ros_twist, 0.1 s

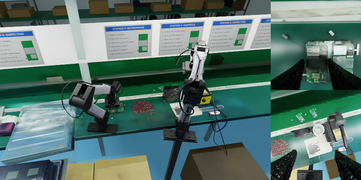R 277 -301 303, 47 0 -88, -2 -100 -1, 83. L 187 224 23, 32 9 -94, 25 -97 -1, 51. Camera -668 -41 902, 77 9 -63, 11 -99 0

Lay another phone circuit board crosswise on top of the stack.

right_twist: {linear: {x: 0.104, y: 0.088, z: -0.116}, angular: {x: 0.43, y: 0.01, z: 0.64}}
right_gripper: {position: 0.069}
left_twist: {linear: {x: -0.001, y: -0.003, z: 0.039}, angular: {x: 0.00, y: 0.00, z: 0.00}}
left_gripper: {position: 0.058}
